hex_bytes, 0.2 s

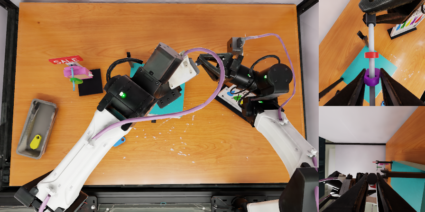R 131 540 176, -91 0 42, 0 100 -1, 14. L 42 561 115, 40 87 28, 55 2 -83, 28. Camera 755, 2 100 8, 100 -2 0

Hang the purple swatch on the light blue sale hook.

7FC7F87FF800800800FFF8008008008027F6801C0C
